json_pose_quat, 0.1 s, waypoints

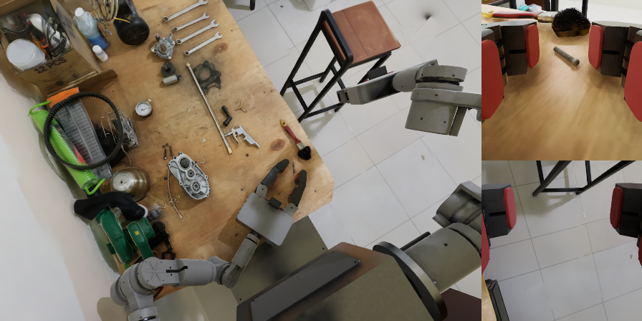R 439 -497 227, 26 -30 -92, -23 -94 24, 106. L 327 -217 26, 45 -85 -26, -89 -45 -5, 60. Camera 292 40 1056, 15 -9 -98, -49 -87 1
{"right": {"position": [0.439, -0.497, 0.227], "rotation": [0.140, 0.974, -0.098, 0.147], "gripper": 0.106}, "left": {"position": [0.327, -0.217, 0.026], "rotation": [0.299, 0.669, -0.428, 0.529], "gripper": 0.060}}

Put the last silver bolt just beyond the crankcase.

{"left": {"position": [0.326, -0.217, 0.023], "rotation": [0.299, 0.672, -0.428, 0.525], "gripper": 0.056}}
